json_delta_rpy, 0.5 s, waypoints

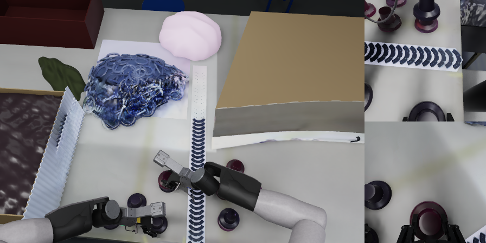R 429 80 87, 29 50 -82, 87 -50 0, 40. L 265 108 40, 9 -57 -82, -99 -14 0, 70. Camera 50 19 1222, 49 1 -87, 6 -100 2

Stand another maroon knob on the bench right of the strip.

{"right": {"position": {"x": 6.5, "y": -34.4, "z": 33.7}, "rotation": {"roll": -0.2, "pitch": 0.0, "yaw": -3.0}, "grip": 0.28}, "left": {"position": {"x": -0.2, "y": -7.5, "z": 32.4}, "rotation": {"roll": 0.0, "pitch": 0.1, "yaw": 0.7}}}
